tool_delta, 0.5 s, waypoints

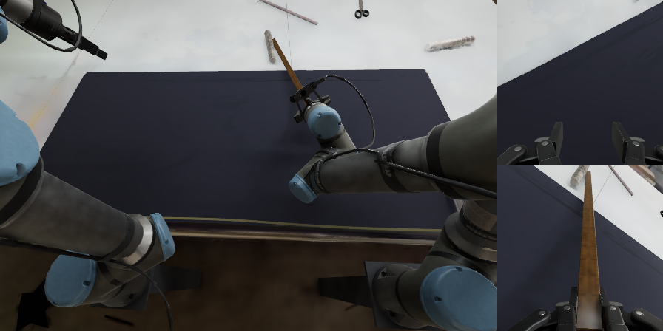R 201 631 584, 10 61 79, 83 -49 27, 24. L -478 398 612, 26 88 39, 83 0 -55, 58. Camera 726, -4 88 47, 100 5 0

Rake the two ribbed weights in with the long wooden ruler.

R539418477501500498477 L500500500500500500501
